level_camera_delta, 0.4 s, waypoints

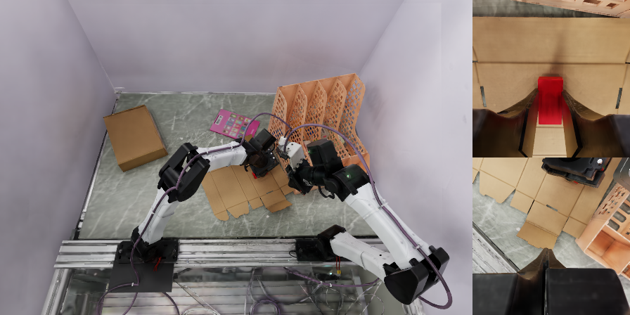R 211 771 375, -49 77 40, 63 0 77, 0. L 143 921 501, 51 83 22, 40 0 -92, 28. Camera 943, 3 85 52, 100 -4 0

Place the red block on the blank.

R500500500500500500500 L501505501500500499472
